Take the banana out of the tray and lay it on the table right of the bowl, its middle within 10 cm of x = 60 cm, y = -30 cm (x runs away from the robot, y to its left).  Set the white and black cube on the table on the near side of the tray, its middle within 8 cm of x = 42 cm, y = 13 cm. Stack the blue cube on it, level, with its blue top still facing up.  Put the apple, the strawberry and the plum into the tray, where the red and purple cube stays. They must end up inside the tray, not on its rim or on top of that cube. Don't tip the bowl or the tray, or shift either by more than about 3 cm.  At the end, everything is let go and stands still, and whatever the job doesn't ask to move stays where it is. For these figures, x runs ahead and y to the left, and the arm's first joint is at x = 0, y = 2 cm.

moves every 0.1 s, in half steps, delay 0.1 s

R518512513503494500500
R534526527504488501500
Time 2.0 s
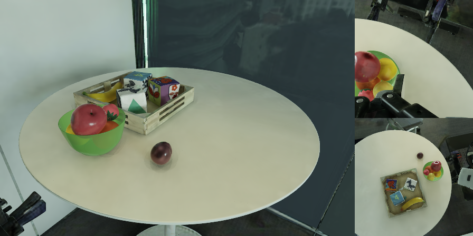C529 R405510375505596471405514528089e381430279

R567548551509478502500
R594566566513472503500
R611578576512466505500
R617584581513464506500
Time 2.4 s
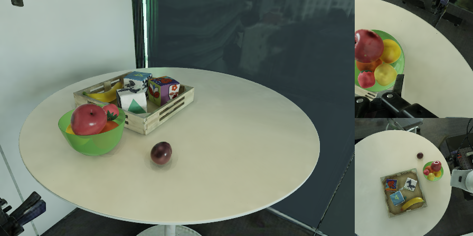C529 R413516382507597477403512519089e384430282

R618584584513462506500
R616582586513462506500
R615580587513460506500
R615574590513460506500
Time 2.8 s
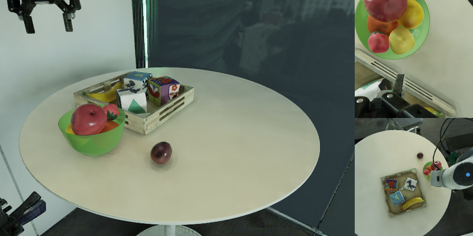C529 R432531395507599486400507500089e392431294

R617574594512460508500
R617574597512460508500
R617580597511462509500
R614588597512462511500
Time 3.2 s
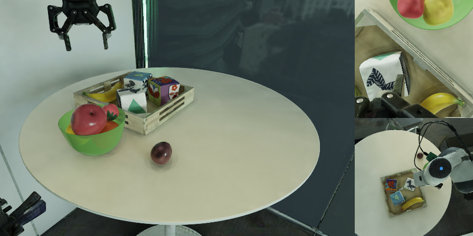C529 R446541405505600493401504484089e400434305

R602596589511466509500
R592600583511470509500
R564588567508478509500
R542574550508486507500
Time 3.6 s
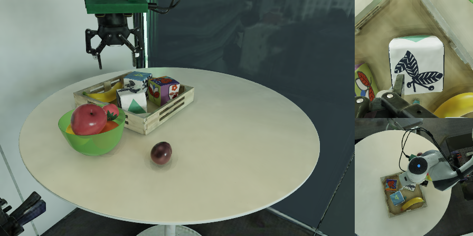C529 R461558416502600497405501467089e411441319

R524542537506492505500
R513516525506494502500
R507496519504496501500
R505488515
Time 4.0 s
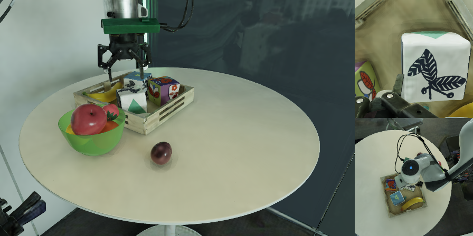C529 R464565419500600498406500465089e416445324

R505488512
R504492511
R502494507
R502498504
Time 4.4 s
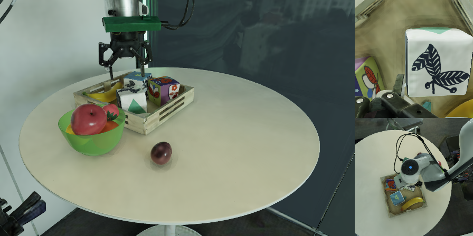C529 R464563421500600499407500464089e416445324

hold
hold
hold
R508520497
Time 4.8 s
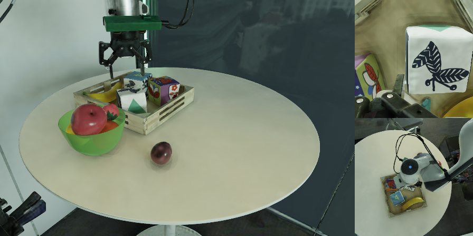C529 R464563421500600500407500464089e416446324

R514540493500498500500
R512564495
R510582495
R505580497
R501570496
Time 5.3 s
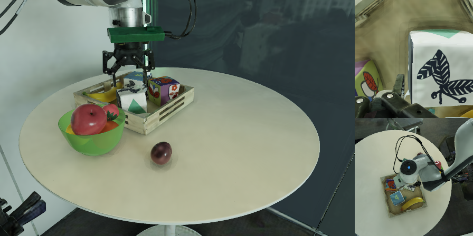C529 R466571421499600500407499463089e418448327

R501548496
R501530496
R502514494
R502504494
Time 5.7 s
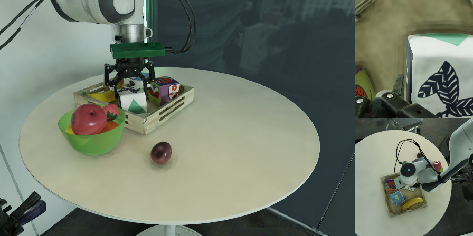C529 R466579421498600500407498464089e421451330

R502500494
R502500494
R501500493500498497460
R501500493500498497460
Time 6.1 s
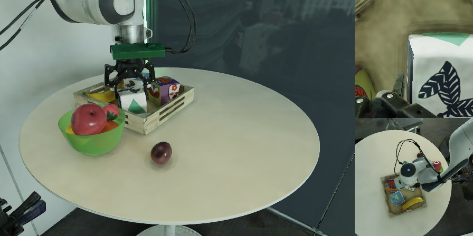C529 R466579421499600500407499463088e421452330

R501500493500498497460
R499498492498500499460
R497490492498500499460
R497484492500500500460
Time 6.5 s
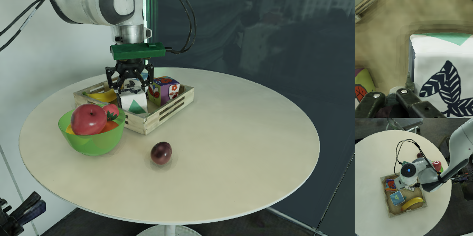C529 R466579421500600500407500462070e421452330

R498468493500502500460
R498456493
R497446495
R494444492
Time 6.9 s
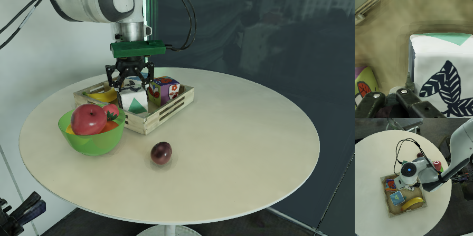C529 R467576422501600501407501462070e420450329

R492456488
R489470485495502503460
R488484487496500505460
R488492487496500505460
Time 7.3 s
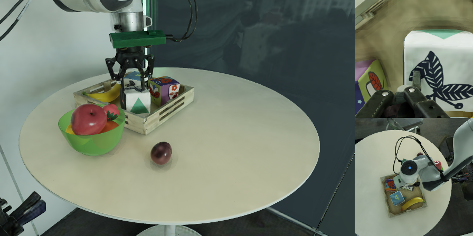C529 R467571422502600502407502462051e419448327

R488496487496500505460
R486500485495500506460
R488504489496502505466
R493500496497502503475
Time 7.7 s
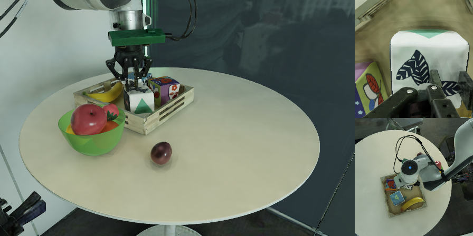C529 R467571420501600500407501462020e418448326

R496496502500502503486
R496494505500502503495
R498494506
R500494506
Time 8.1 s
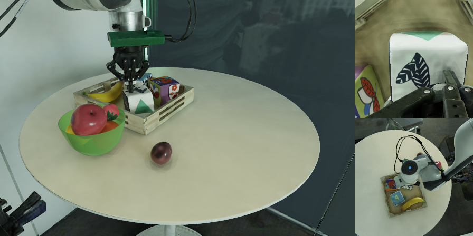C529 R466571419500600499407500463000e418448326

R500494506
R502494507
R503496505
R502496504
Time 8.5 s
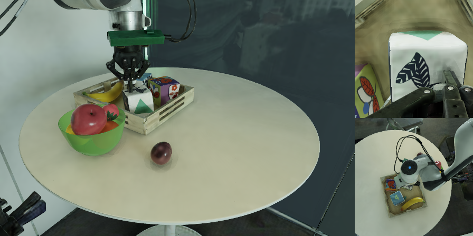C529 R466571420500600500407499463000e418448326

hold
hold
hold
hold
R510498506500498500540
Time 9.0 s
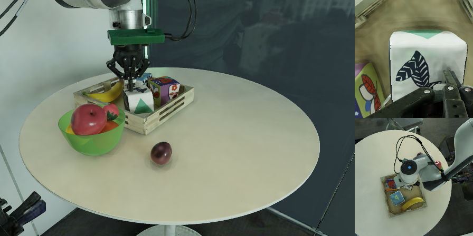C529 R466570420500600500407500463000e418448326

R521492513500498500540
R530490518500498500540
R534492522500498500540
R527502518500498500540
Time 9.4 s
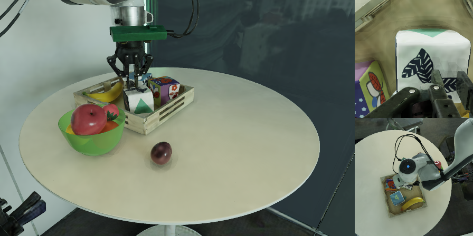C529 R468567421500600500407500463031e419448326

R518510516500498500540
R511514512500498500540
R506516508500498500539
R506514508500498500530
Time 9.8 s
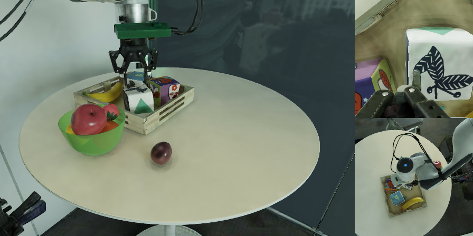C529 R470567422500600500407500463069e420449327

R506512508500498500520
R506510508500498500511
R505508507
R503504503
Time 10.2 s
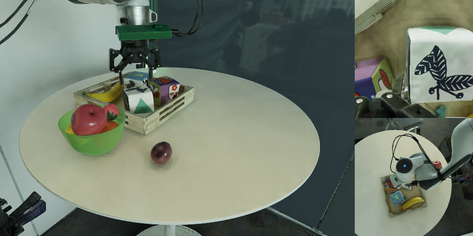C529 R470568423500600500407500463089e420450328

hold
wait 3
R504512493
R506524487
R505540488
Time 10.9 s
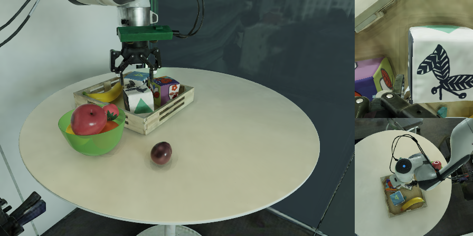C529 R470569423499600500407499462089e421450328

R504554490
R502554494
R503548497
R503536497
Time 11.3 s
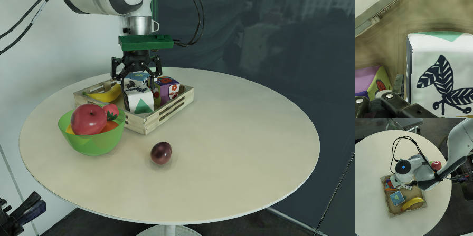C529 R471575422498600499407498462089e422452330

R504526495
R504516495
R504508495
R504506495
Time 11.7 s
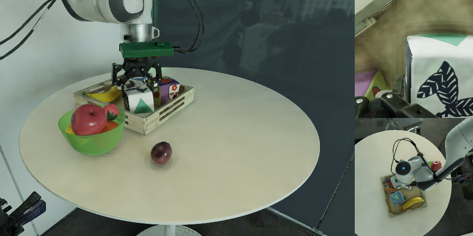C529 R471579422498600499407498463089e423454331

R504504495
R504504495502498494460
R504504495502498494460
R502502494501498496460
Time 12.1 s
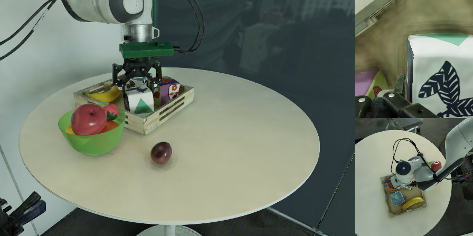C529 R471579423499600499407499462077e423454331

R500500494501500498460
R498490493500500500460
R498482493500500500460
R498468493500500500460
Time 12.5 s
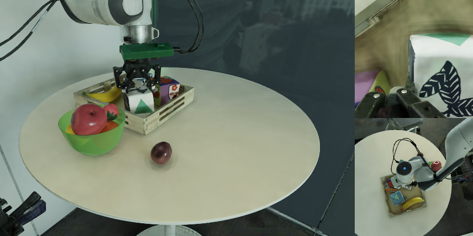C529 R471579423500600500408500462070e423454331

R498456493
R498446493
R495442490
R492454488
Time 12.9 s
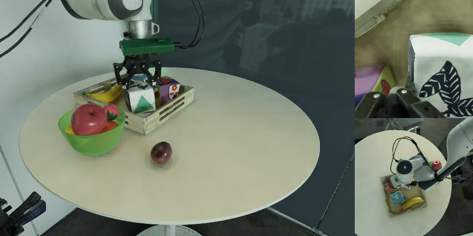C529 R472575424501600502408502462070e422452330

R491468486
R491480486495500503490
R489486488495500503490
R489488488495500503490
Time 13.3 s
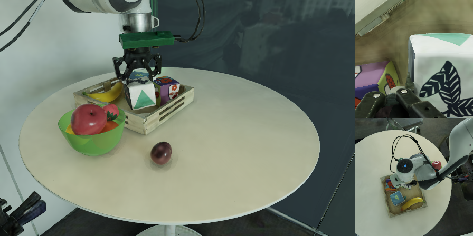C529 R472572423501600502408502462070e421451329

R491488489495500503490
R491486492
R494488498
R494492500
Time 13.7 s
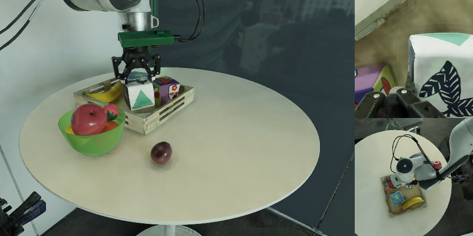C529 R471571422500600500408500462070e421450328

R497498503
hold
R500504503
R500504503
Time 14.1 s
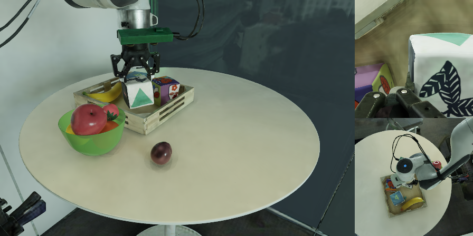C529 R471570421500600499408500462070e420449327

R500504503
R500504503
R502504501
R502504501
R502504501
R502504501
R499478502
R497452500
R478410492502494501490
R460372481502486501490
R432356465502478501490
R410354448501470498490
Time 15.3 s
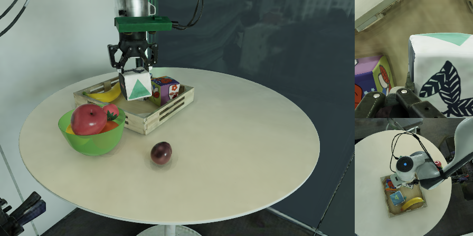C529 R468558421500600499410499457070e416445323

R392372429501466498490
R381388417500462500490
R374402411500460500490
R375408409501460498490
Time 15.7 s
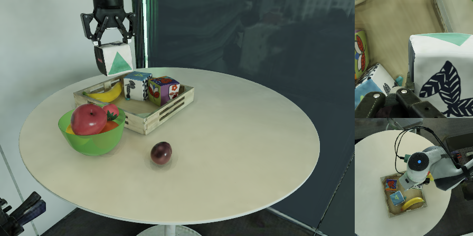C529 R452540414499600499419499441070e405436310

R372414409501458498490
R369420410503456500490
R368450408503456500490
R368480408504456498490
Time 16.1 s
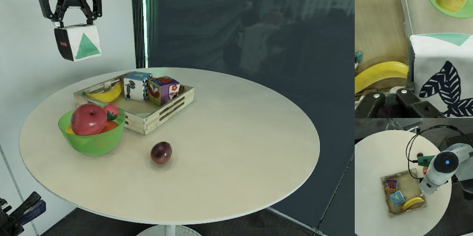C529 R432528404499600498434498425070e393431297

R403546429504466498490
R438600446504478498490
R476640473506488500490
R495660490507494501490
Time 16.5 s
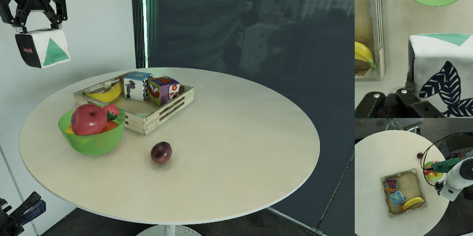C529 R420535395500600497445498417070e387430289

R502664501507498501490
R502664510506498500490
R504652514
R504640517
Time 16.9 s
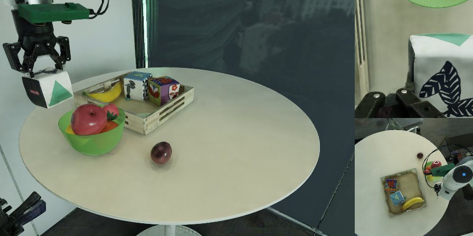C529 R419562392499600498447498415070e393431298

R504608517
R505582518504504498490
R508552518505504497490
R508532518505504497490
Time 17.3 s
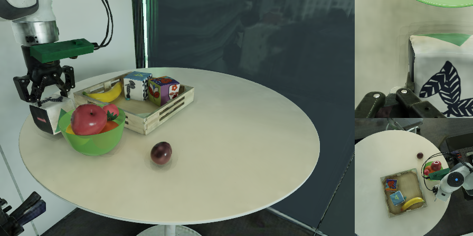C529 R418578392498600497448496415070e399434308

R508514518507504495490
R508504518507504495490
R510500516507504495490
R510498516505504497490
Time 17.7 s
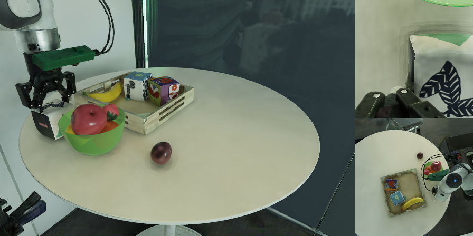C529 R418580393499600497448497415070e400435310

R508500515505504497490
R508500512505502497490
R506500508504502498519
R505502504501502498519
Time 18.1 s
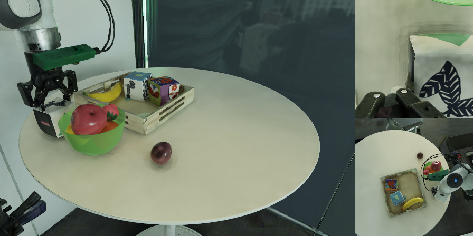C529 R419579394500600500447500415070e400435310

R500502500500500500519
R498500499500500500513
hold
hold
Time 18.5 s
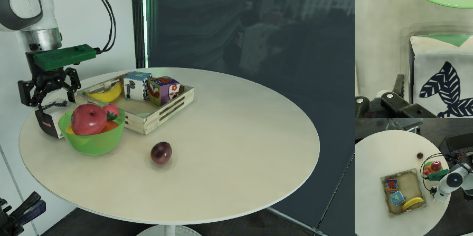C529 R420579395500600500446500416089e401435310

hold
hold
hold
hold
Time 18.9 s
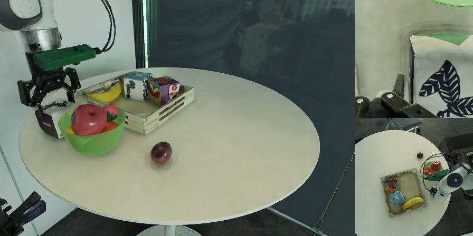C529 R419579395500600500446500416089e400435310

R500476500
R500452500
R514414493500502500500
R526380483499504502500
R558370463499508502484
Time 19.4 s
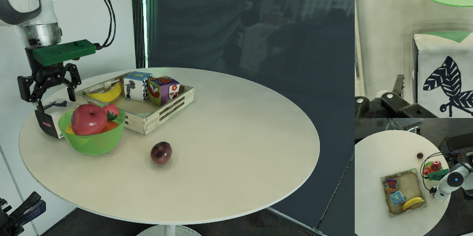C529 R420575395501600501444501417089e399434307

R586376447499510502484
R612404433497514503487
R621430425497516503500
R624454425496516505500
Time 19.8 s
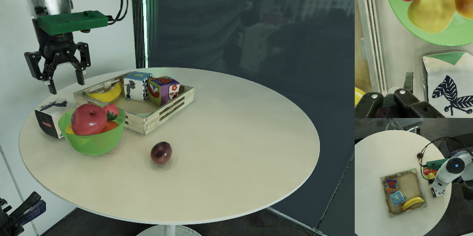C529 R434559390502600502438503422073e394431296

R624470428496516505500
R623476429496516505500
R626478432496516505500
R627480433496516505500
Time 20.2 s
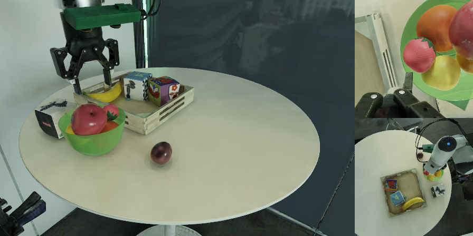C529 R454555380502600502429503430073e395430293

R630484436495516506500
R632498437493516505500
R635512440493514505500
R624544446493512505500
